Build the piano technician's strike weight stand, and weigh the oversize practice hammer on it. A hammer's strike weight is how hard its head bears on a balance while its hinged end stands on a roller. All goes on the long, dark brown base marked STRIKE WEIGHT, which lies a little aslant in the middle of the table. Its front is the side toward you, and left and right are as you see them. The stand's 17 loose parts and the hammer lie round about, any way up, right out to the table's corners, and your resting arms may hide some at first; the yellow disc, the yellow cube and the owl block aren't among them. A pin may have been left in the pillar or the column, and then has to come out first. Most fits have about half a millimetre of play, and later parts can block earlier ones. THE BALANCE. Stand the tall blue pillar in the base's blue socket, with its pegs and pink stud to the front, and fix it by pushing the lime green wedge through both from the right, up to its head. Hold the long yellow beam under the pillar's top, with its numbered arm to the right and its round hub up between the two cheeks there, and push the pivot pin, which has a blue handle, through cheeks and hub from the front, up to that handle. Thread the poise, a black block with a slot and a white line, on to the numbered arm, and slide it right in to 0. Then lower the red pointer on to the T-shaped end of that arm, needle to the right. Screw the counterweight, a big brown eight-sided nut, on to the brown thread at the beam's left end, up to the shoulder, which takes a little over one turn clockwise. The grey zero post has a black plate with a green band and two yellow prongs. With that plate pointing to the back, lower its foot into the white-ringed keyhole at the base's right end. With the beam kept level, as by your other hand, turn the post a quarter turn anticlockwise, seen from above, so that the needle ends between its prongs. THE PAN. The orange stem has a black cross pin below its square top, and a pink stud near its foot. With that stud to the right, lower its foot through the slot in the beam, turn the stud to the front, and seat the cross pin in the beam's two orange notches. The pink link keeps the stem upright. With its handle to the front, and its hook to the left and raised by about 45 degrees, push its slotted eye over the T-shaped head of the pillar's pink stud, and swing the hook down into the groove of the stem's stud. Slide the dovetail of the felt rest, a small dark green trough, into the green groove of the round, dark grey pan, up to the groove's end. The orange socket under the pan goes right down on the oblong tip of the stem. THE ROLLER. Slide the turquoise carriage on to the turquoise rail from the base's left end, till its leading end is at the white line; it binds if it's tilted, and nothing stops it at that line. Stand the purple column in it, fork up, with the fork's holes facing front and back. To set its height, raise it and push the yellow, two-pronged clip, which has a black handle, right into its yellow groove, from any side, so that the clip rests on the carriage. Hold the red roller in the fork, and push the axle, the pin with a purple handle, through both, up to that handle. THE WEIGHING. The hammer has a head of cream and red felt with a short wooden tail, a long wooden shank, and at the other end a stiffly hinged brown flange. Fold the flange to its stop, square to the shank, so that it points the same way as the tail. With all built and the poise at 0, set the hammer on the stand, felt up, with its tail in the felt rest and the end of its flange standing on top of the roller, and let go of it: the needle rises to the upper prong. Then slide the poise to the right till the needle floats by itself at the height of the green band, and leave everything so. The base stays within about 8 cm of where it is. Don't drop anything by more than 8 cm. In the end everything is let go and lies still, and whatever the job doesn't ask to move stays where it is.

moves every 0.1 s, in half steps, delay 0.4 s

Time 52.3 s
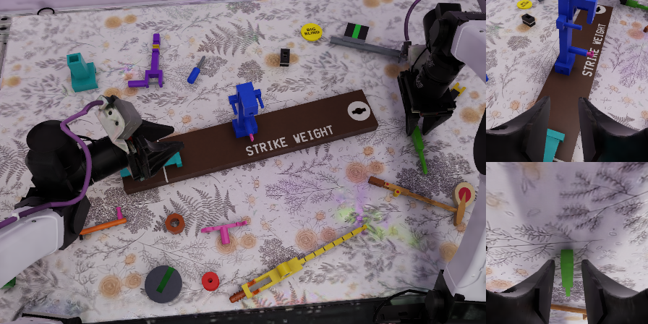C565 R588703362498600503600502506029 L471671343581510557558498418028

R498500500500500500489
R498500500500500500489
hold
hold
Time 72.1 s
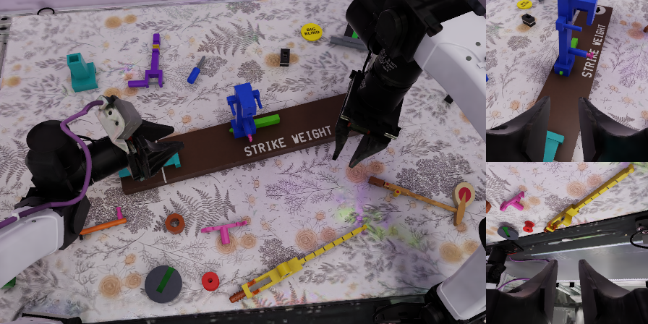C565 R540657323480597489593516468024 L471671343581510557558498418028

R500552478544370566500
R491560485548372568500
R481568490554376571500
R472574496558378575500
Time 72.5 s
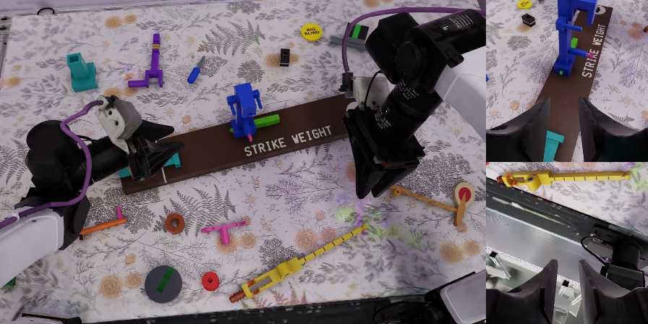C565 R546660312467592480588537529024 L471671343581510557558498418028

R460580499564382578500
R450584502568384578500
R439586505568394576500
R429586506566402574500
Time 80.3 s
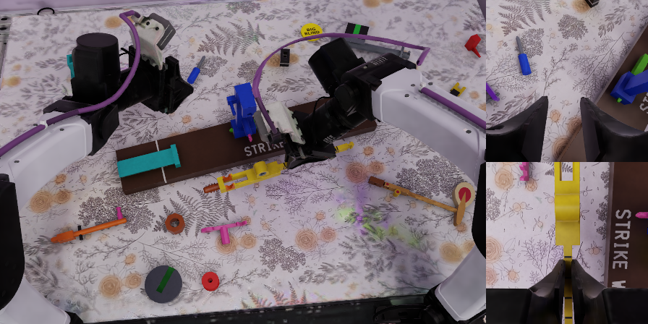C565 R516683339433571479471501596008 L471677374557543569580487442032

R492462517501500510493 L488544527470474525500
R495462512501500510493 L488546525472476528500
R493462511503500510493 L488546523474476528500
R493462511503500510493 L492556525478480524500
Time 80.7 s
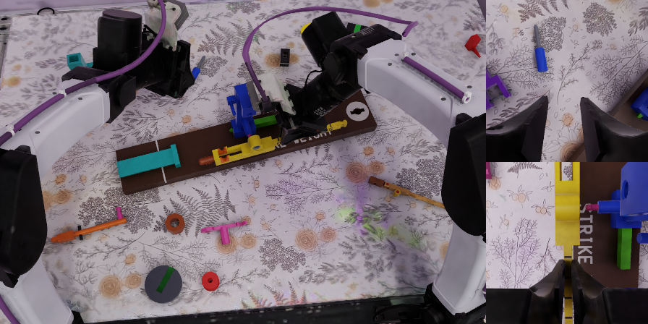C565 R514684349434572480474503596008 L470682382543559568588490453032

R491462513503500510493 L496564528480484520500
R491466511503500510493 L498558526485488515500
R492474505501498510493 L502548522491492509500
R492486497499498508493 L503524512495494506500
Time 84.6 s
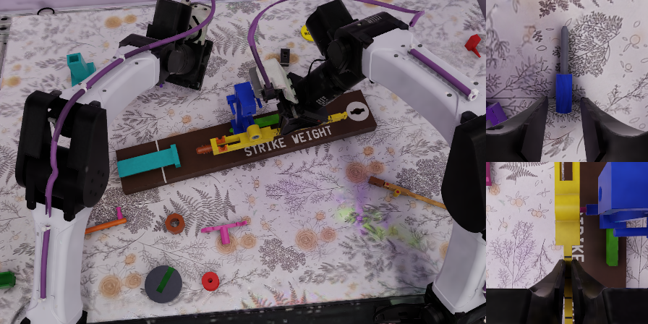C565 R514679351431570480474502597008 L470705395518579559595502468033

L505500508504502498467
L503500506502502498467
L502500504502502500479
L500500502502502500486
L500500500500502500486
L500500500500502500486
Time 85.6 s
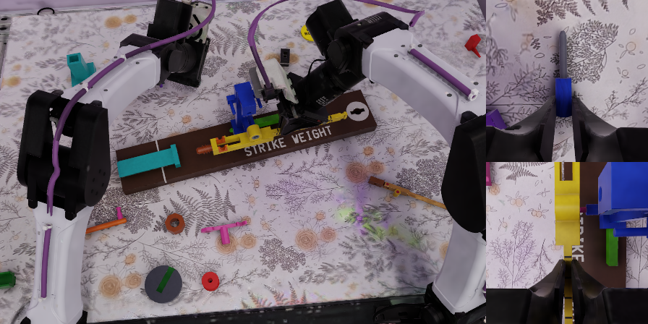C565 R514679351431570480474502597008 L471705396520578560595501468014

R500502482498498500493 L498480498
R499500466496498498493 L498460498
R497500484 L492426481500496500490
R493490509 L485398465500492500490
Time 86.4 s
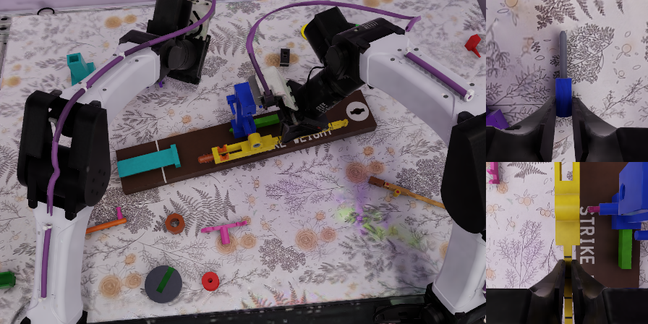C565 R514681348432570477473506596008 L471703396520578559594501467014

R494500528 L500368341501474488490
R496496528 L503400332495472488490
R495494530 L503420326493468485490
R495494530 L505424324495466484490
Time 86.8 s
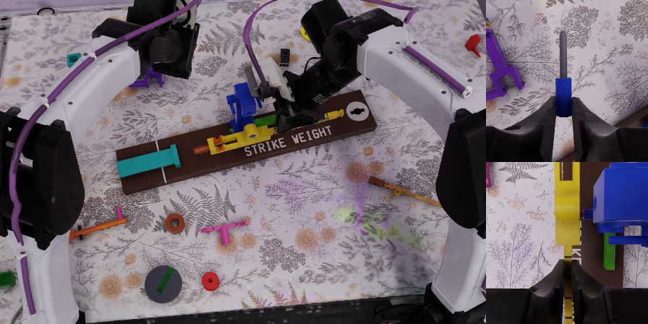C565 R512679352432570479473503596008 L469681385520575563596499471014

R497496530 L508430320498466478490
R499498530 L508436318500464474490
R499498530 L514450320499462464490
R501496530 L519462323500460458490
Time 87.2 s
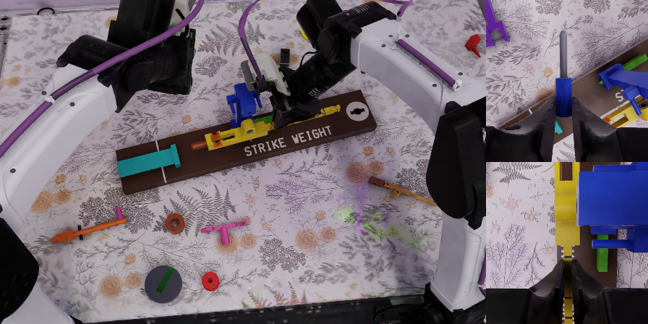C565 R511679355432570478472503596008 L473662362521572566597492478014

R502496522 L547494350497456442490
R503496516 L567518377496450431490
R505496510 L577550442496448433490
R505496510 L584560499497446438490
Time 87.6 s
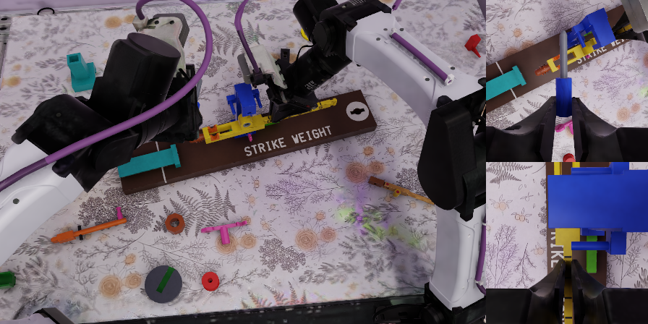C565 R509679358432570478472503596008 L480648335526566571596477485014

R503496512 L570558544501448446490
R503498510 L559552563504454454490
R503500508 L545546562507462462490
R502500502 L535542561509468469490
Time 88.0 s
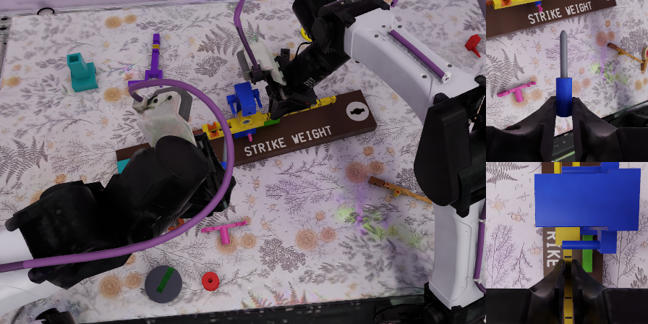C565 R509679359432570478472503596008 L494651313535560572588452496014

L523542560508472477490
L515544560506474480490
L503538558505478486490
L493532558505482490490
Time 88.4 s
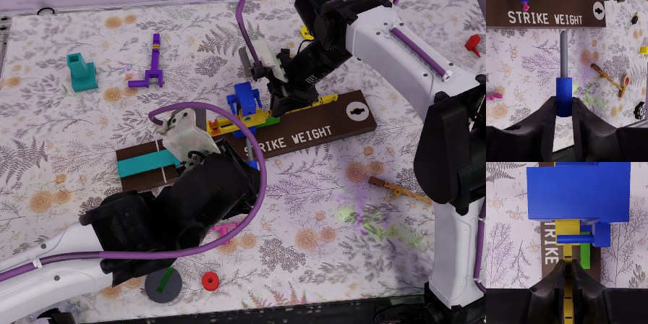C565 R510679361432570478473503596008 L504662319532555577578438512014

L484518551507486493490
L480512542505490494490
L482510525502494498490
L485512513
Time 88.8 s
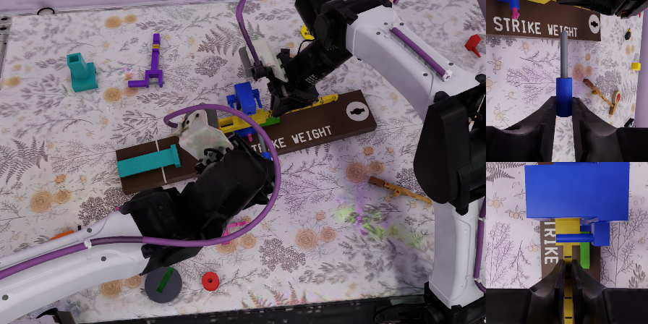C565 R510679361432570479473503596008 L509668327530552580572432517014

L488514503
L488514501
L486512501
L486512501
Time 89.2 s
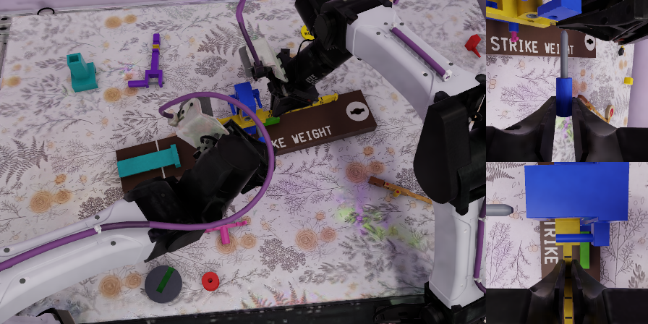C565 R510679361432570479473503596008 L508668333529550582568429519014

L486512501
L486512501
L488506503
L492502503
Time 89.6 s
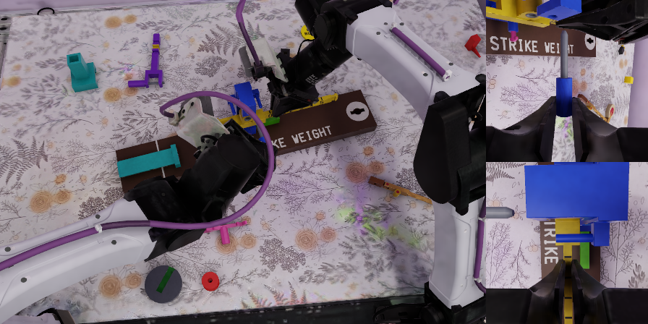C565 R510679361432570479473503596008 L509669333530550581568429518015

L496496502
L498496500
hold
hold
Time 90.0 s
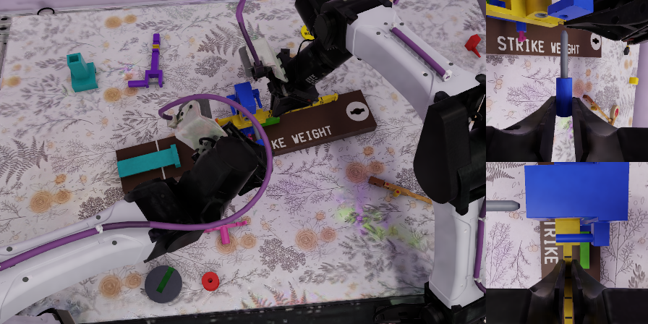C565 R510679361432570479473503596008 L507671333528551581569430519015

hold
L502496498
hold
hold
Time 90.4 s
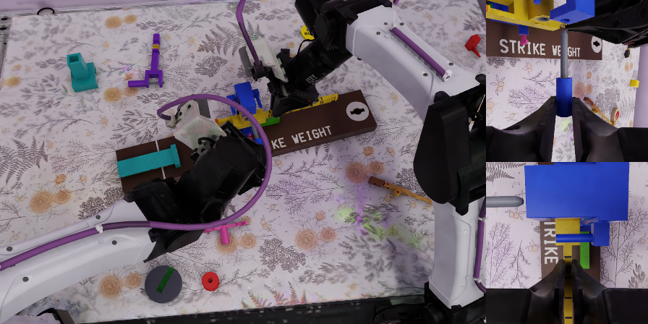C565 R510679361432570479473503596008 L507671334527550582569431520015

hold
R500494500502500502493 L500496502
R500488500502500504493 L497494506498500498490
R500482500501500506493 L497494508
R500476498501500508493 L499492510496500496490
R500470498501500508493 L501492508
R500464500501500508493 L504492504
R500464500501500506493 L506492501
R500462500501500506493 L508492501
R500466496 L506492501
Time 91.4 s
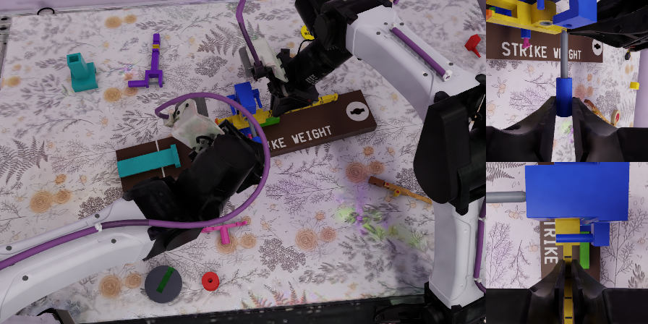C565 R510679361432570479473503596008 L506671335526550582569431521015

R503468494 L506492501
R500466498499500506493 L506492501
R498462500501500508493 L506490501
R498472498499500506493 L506490503
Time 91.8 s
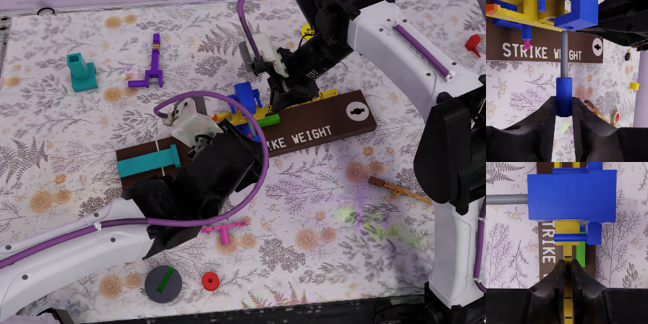C565 R510676361431570479472502596008 L506671335527551582569430521015

R500484496 L504490502
R502488496 L502494502
R500490498
R500490498
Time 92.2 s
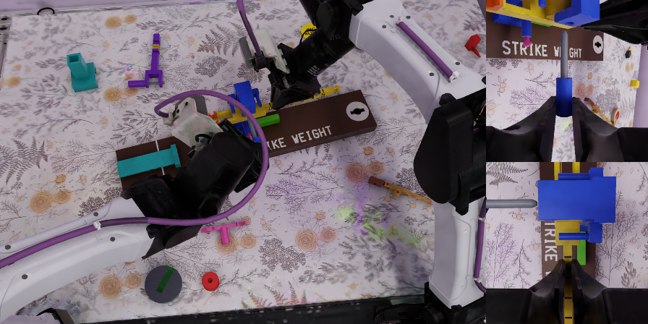C565 R510673361431569479472502596008 L506671335528552581569431521015

R500490498
R500490500
R500492500
R500492500
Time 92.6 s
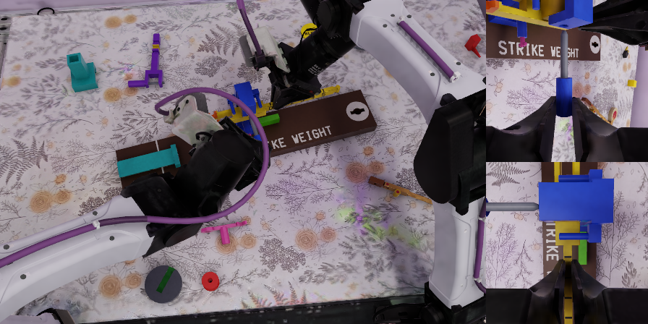C565 R510672361431569479472502596008 L506670335528551581568430521015

R500494500
R500494500
R500496500
R500496500
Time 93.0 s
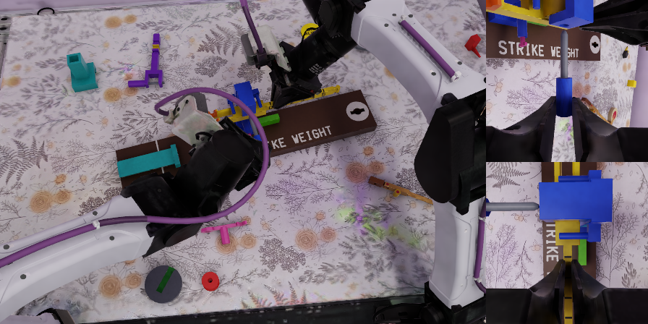C565 R510672361430568478472502596008 L506670335528551581568430521015

R500496500
R500496500
R500496500
R500496500
R500496500
R500496500
R500494500
R500492498
R500492500
R500492500
R500494500
R500496500
hold
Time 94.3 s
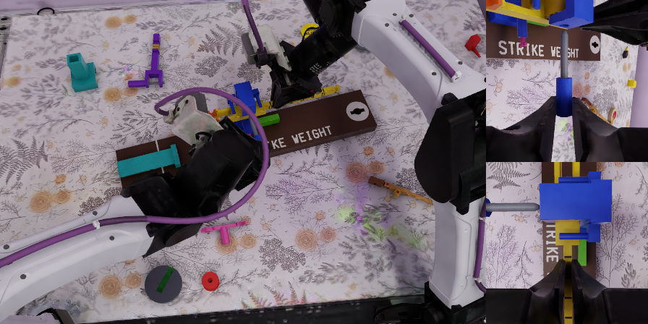C565 R510671361430568478472502596008 L506670335528551581568430521015

hold
L500500504
L499500506
L499498506
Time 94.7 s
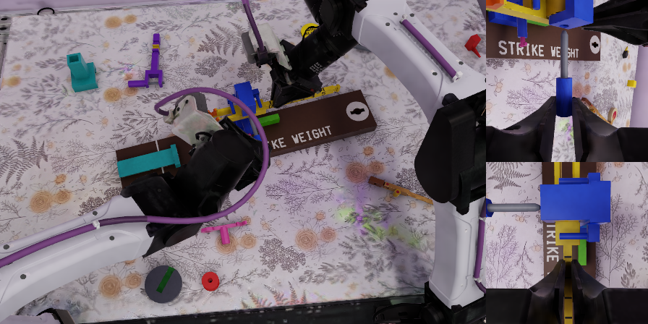C565 R510671361430568478472502596008 L506670335528551581568430521015

L499498506
L502498504
L504500504500502498490
L504500504
L503500506
L503500506
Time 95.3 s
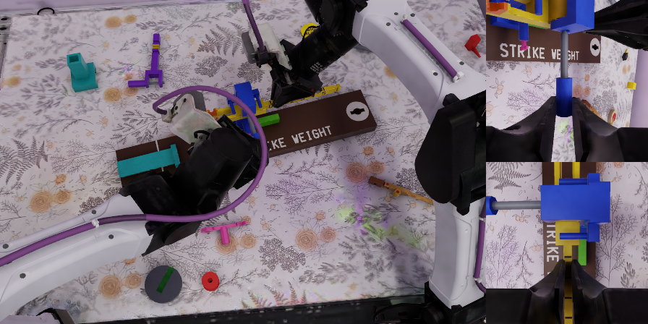C565 R510670361430568478472502596008 L506670336527551581568430521015

L503500506
L504500504
L504500504
L504500504
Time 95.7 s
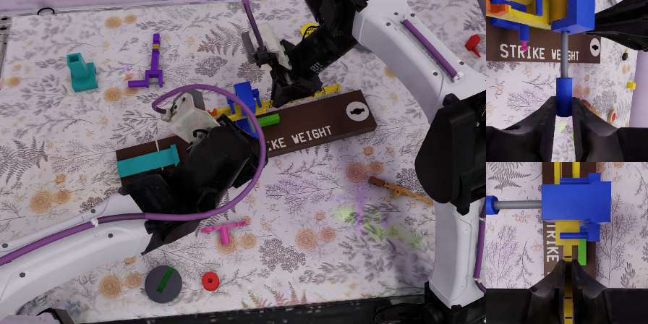C565 R510670361430568478472502596008 L506670336528552581568430522015

L504500504
L502500502
hold
L501500506
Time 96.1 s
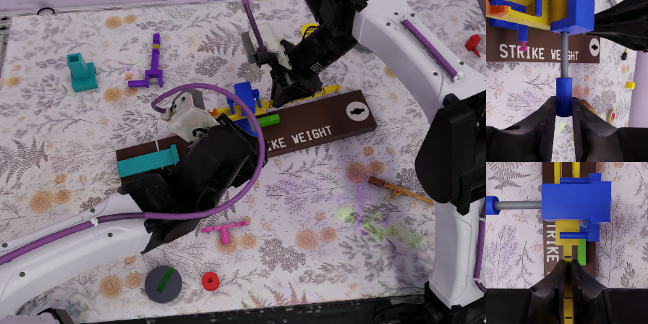C565 R510670361430568478472502596008 L506669336528551581567429522015

L499500508
L499500510
L499498508
L499498508500500498490
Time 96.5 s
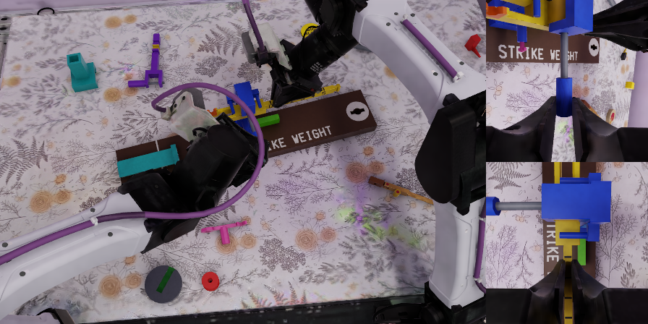C565 R510670361430568478472502596008 L506669337528551581567429521015

L499498506
L501498506
L499498506
L499498508
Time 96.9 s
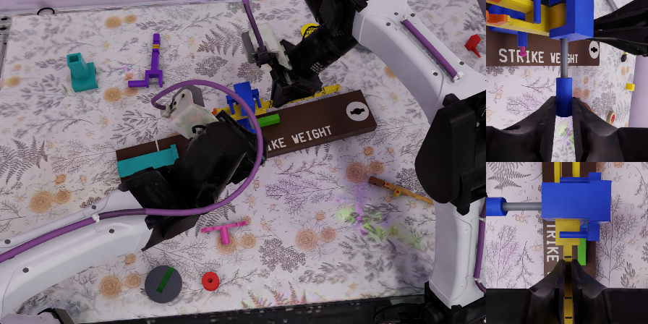C565 R510670361430568478472502596008 L505670338528551581567429521015

L497498510
L497498508
L499500506
L500500504
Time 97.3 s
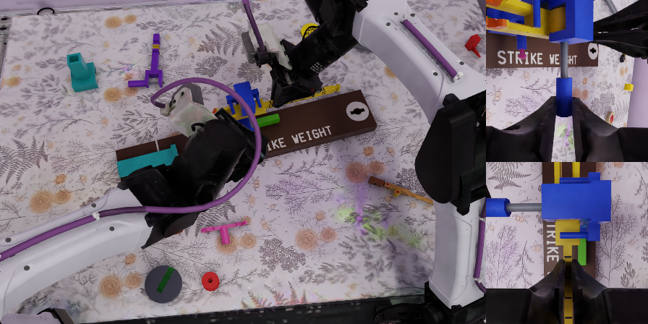C565 R510670361430568478472502596008 L505670339529551581567428521015

hold
hold
hold
hold
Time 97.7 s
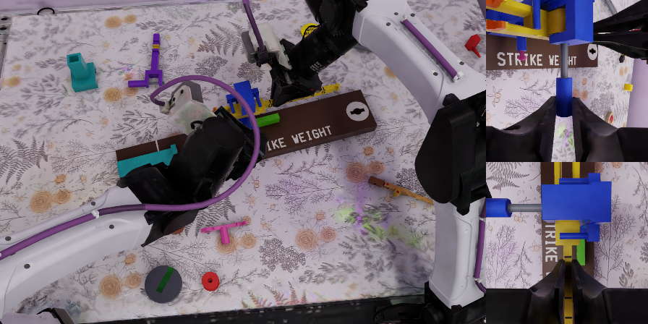C565 R510670361430568479472501596008 L505669339529551581567428521015

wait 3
L497500506
L495500512
L495500516
L495500516
L495500514
L495500514
L495500514
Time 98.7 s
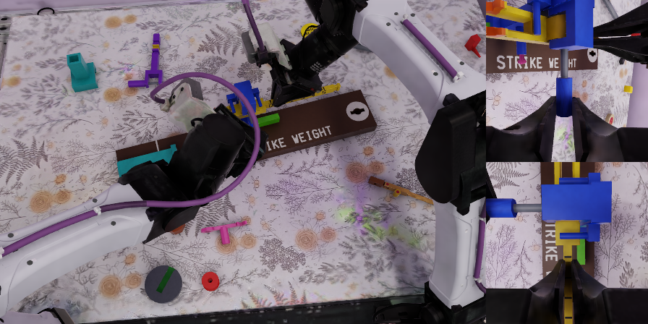C565 R510670361430568479472501596008 L505669341529551581567428521015

L495500514
L495500514
L495500514
L494500518
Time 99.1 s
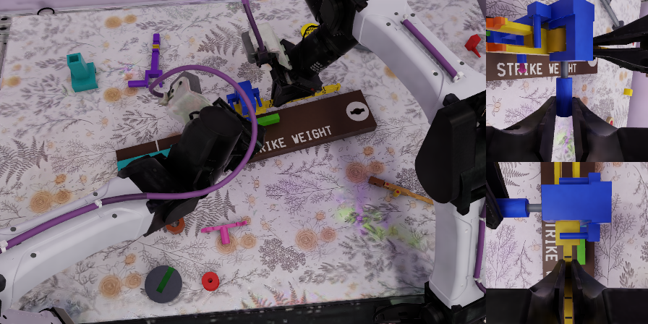C565 R510670361430568479472501596008 L504669343529551581567428521015

L494500522
R496498498 L492500521
R496498498 L494500518
L498500504
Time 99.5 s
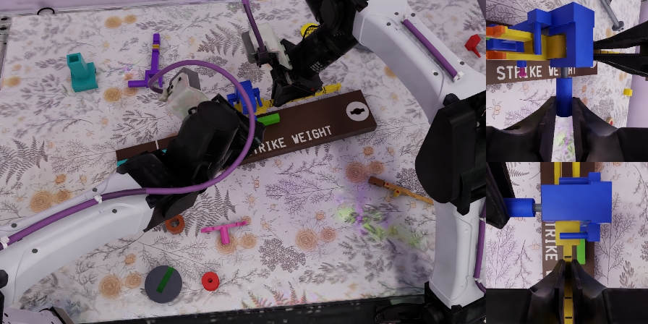C565 R510670361430568479473501596008 L504669345530551581567428521015

hold
L496500502
L498500502
hold
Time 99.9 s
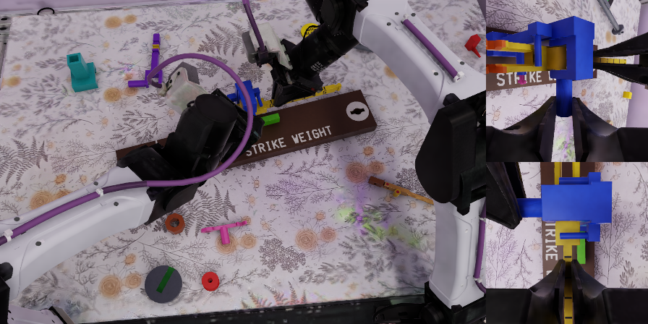C565 R510670361430568479473502596008 L504669347529551581566428521015

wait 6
L502500498500500500490
L505502494500502500490
L505502494500502500514
L505502494500502500513
L505502494500502500512
L505508488
L505512484492502501500
L505514484492502501500
L503514486492502501500
